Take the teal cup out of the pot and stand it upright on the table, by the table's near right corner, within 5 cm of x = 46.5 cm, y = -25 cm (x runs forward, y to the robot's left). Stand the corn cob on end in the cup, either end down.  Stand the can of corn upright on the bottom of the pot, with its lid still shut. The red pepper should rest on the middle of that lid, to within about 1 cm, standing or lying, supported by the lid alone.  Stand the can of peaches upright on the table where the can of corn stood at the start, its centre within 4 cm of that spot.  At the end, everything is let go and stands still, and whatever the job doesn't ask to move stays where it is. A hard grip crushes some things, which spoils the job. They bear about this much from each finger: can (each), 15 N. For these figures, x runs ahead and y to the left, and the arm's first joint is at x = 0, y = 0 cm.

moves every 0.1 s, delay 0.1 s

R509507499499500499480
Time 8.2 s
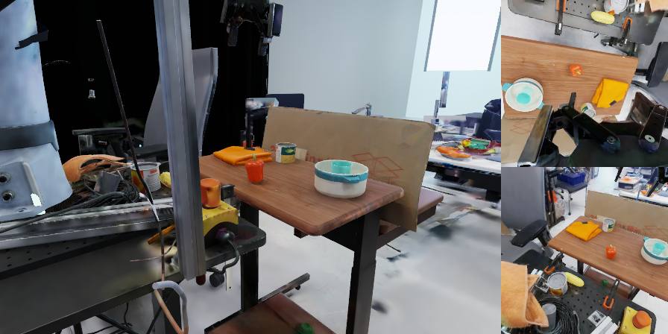C516 R498493444483596522427473562088e404393384

R517514497498500499480
R529522495497500498482
R540528494497500497491
R545529493496499496500
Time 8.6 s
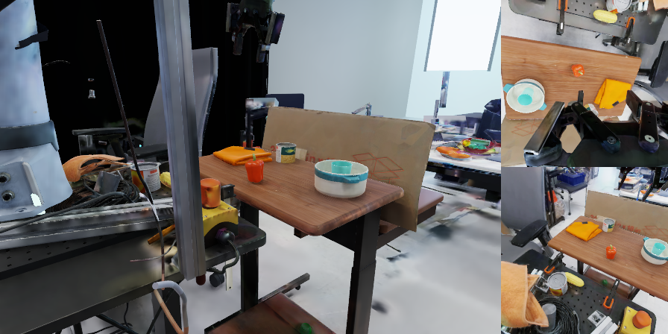C516 R501497444484596521427474563068e407393386

R548530493496498496500
R549530493496498496500
R550529493496498496500
R551530492496498496500
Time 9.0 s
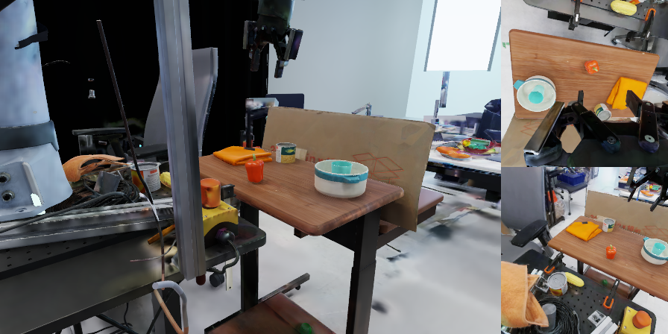C516 R511506442486597518427478564068e416394392

R551530493496498496500
R551530493496498496500
R551530494496499496500
R551531494497499496500
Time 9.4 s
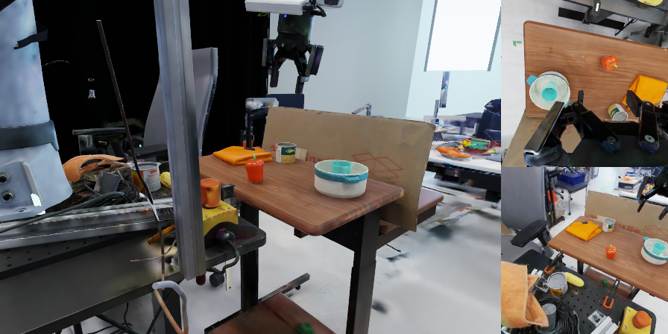C516 R523515440489599513426483565068e426398399

R551530495497499496500
R551531495497498496500
R552531495497498496500
R551531496498499496500
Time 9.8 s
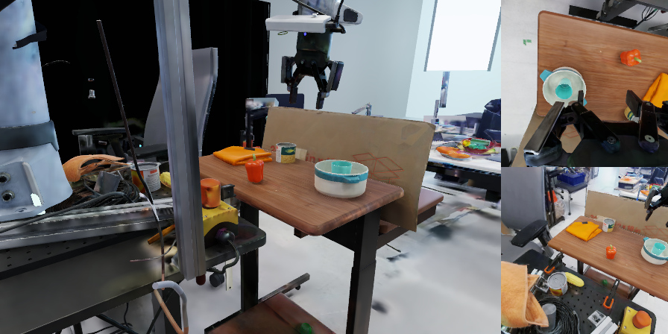C516 R534524438492599509425488565068e436403405

R550533496498499496500
R549534496497499496500
R547535496497498496500
R537525498498498496500
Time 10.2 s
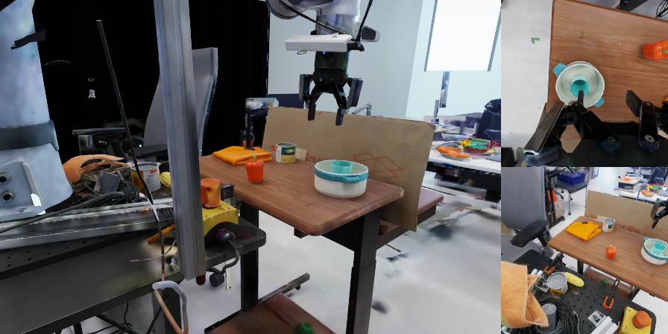C516 R545533436495600505425493566068e445410410

R529525499499498496500
R523524500499499497500
R519523500500499497500
R517522500500499497500
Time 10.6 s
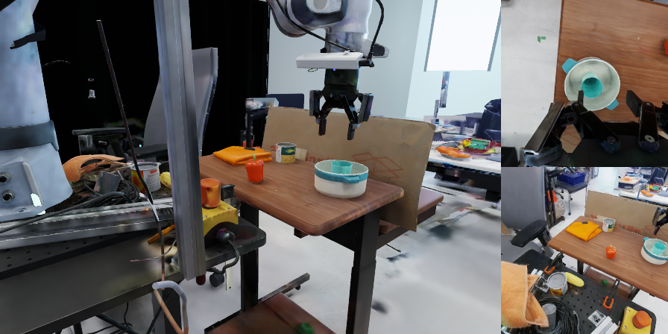C516 R551541435497600502425496566068e451416414

R516519500500499497500
R514513501
R512510502
R511509502
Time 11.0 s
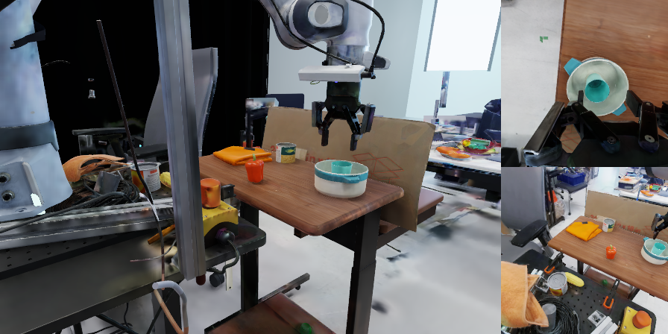C516 R553547434498600500424498565068e453419415

R510509502
R510510502
R509510503
R509508503
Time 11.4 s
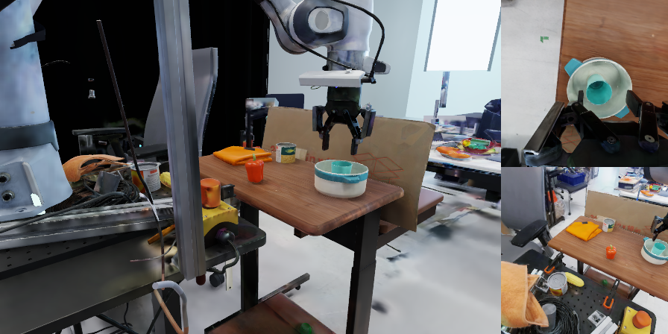C516 R553550434498600500425499566068e454421416

R509505503
R509503503
R509501503
R509500503
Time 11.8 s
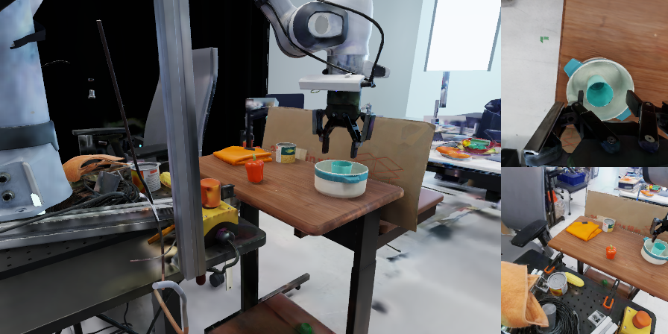C516 R554551434498600500425499566068e455422416

R507500502
R505501501
R502501500
hold
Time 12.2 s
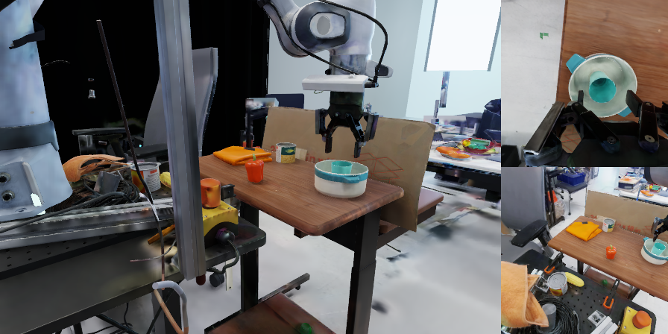C516 R556551435499600501424499565068e456422416

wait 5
R502507501
R504513502
R504514502
R504516501
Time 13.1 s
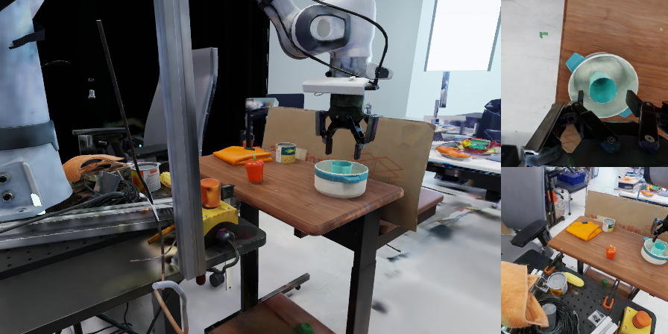C516 R556553435500600502424499565068e457423416

R503516500
R503514500
R503513500
R502510500
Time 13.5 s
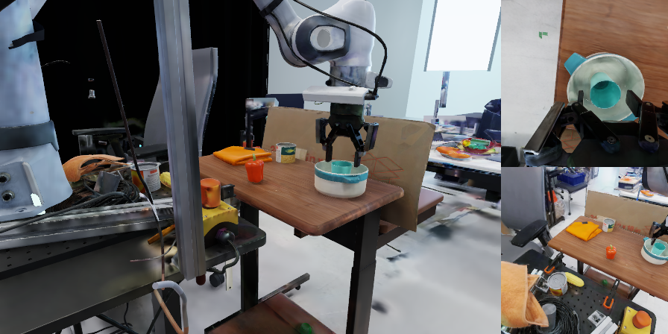C516 R556557435499600501424499565068e458426417

R501509500
R499508500
R498508500
R498506499
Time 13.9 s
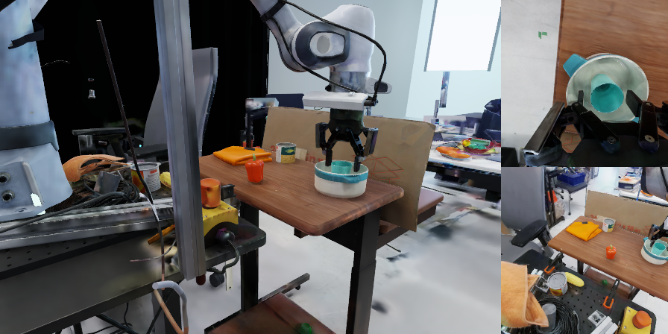C516 R556560435499600501424499565068e459427418

R499504499
R499502499
hold
R499501500500500500460
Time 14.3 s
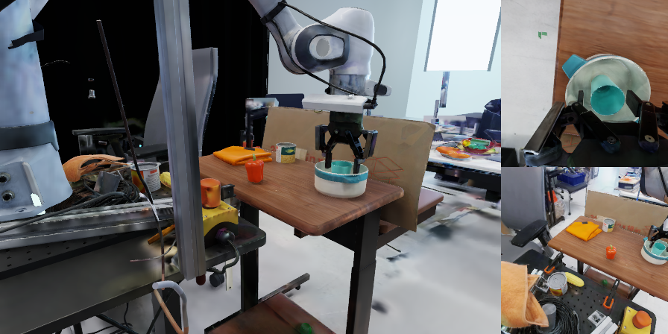C516 R556561435499600501424499565068e460428418

R499501500500500500460
R499501500500500500460
R499501499500500500460
R499500499500500500460
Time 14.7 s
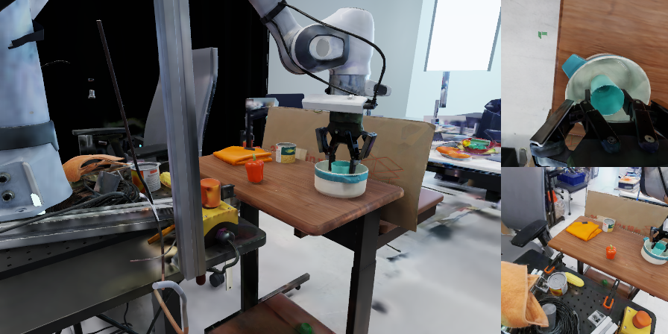C516 R556561435500600501424499565049e460428418

R499500499500500500460
R499501499500500500460
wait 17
R499489499
R499477499
R498456498
R497435498
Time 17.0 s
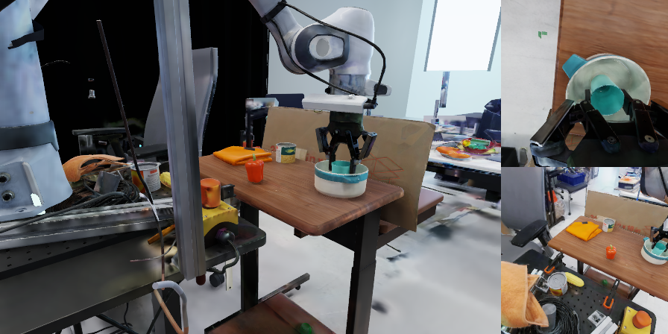C516 R556560435500600502424499565049e459427417

R483429485
R469430471
R458449461497499502490
R452467458497499503490
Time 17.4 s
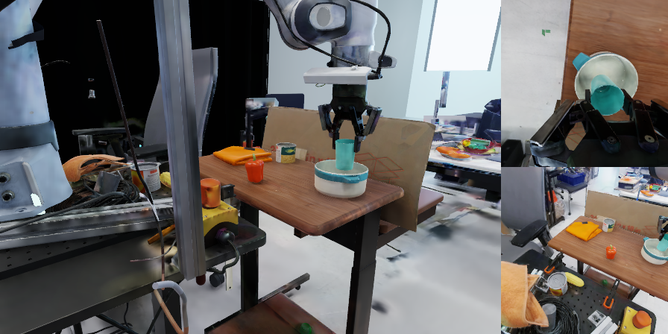C516 R556545432502600503424500565049e453418413

R450481458498499503490
R463488472
R467489472
R469489471
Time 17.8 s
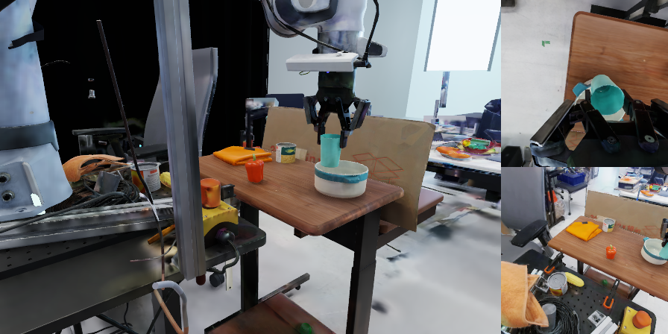C516 R544541421499600503425498566049e446410408

R467488465
R474487472
R476497474
R478507476
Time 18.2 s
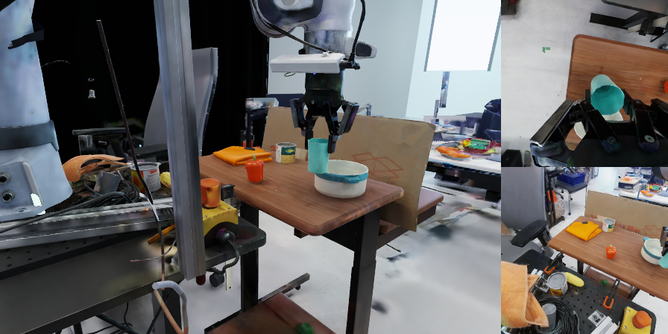C516 R536542412499600502424498566049e442406404

R479515476
R484523482
R492525490
R499524497
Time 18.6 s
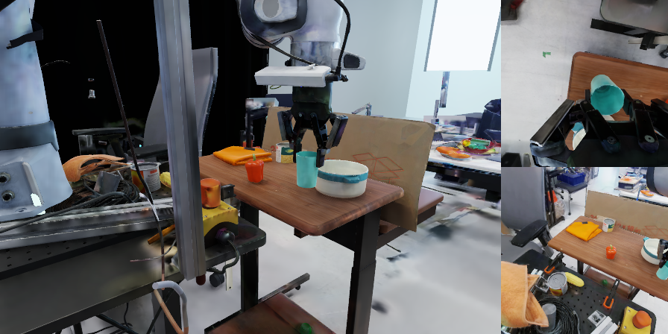C516 R530548405499600501424499565049e441406403

R504523501
R507515502
R508512503
R509509503
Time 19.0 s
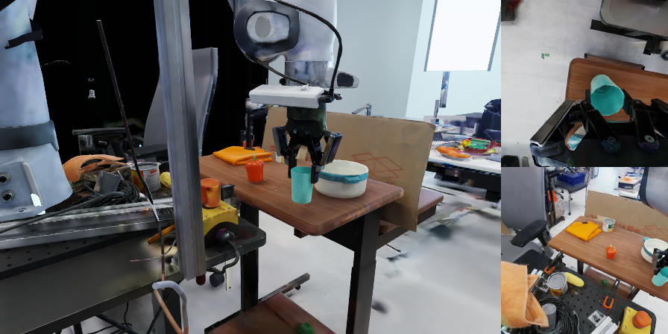C516 R528556404499600501424499565049e445408404

R510508503
R510508503
R510505502
R511505503
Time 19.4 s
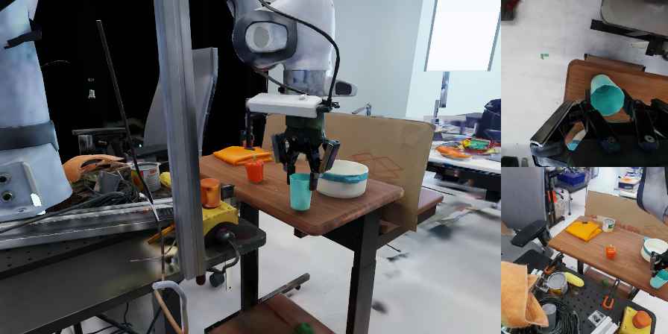C516 R527559404499600501424499565049e447410405

R511505503
R512504503
R512503503
R513501503
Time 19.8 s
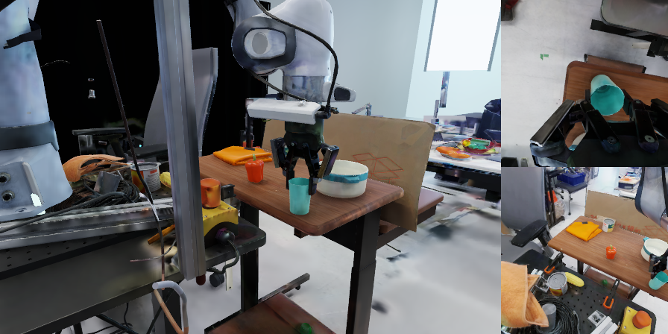C516 R527562404499600501424499565049e448411405

R513499503
R512500503
R511500503
R511500503
R510500503
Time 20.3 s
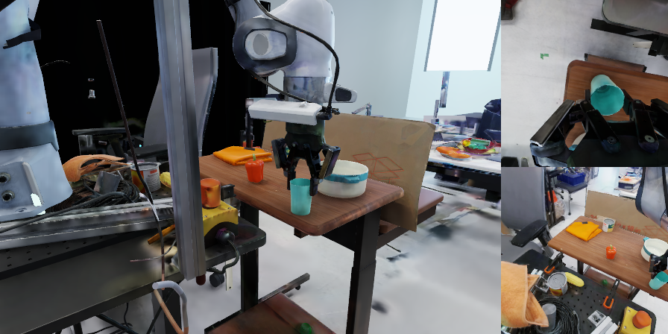C516 R528562405500600501424499565049e448411405

R507500502
R503500501
hold
R498500500
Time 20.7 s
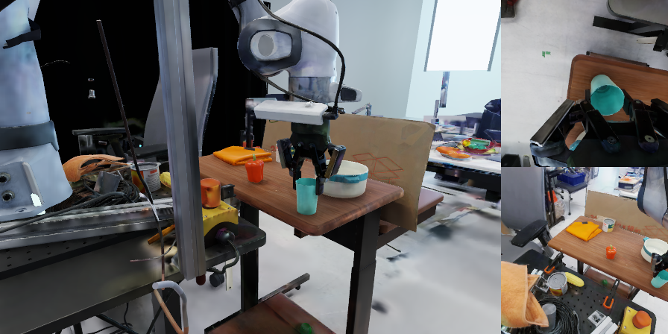C516 R531562405501600501424500565049e449412406

R497500500
R497500500
R497500500
R497500500
R497500500
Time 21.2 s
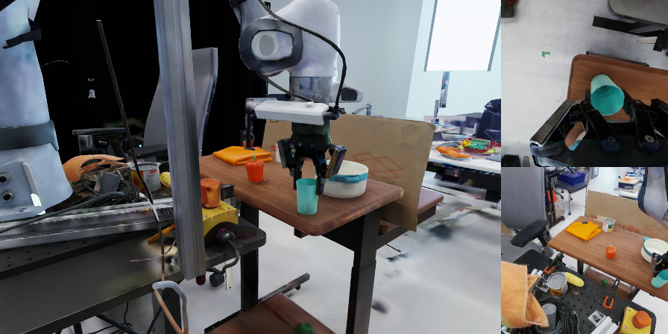C516 R531562405500600501424499565049e450412406

R497500500
R497500501
R497499500500500500520
R498499500500500500520
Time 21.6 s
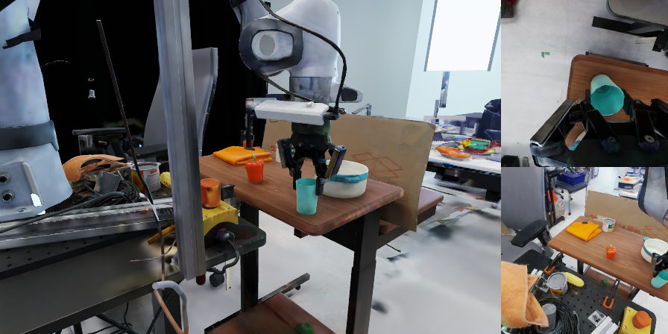C516 R531562405500600501424499565049e450412406

R498499500499500500520
R499499500499500500514
R500498500499500499505
R501497501
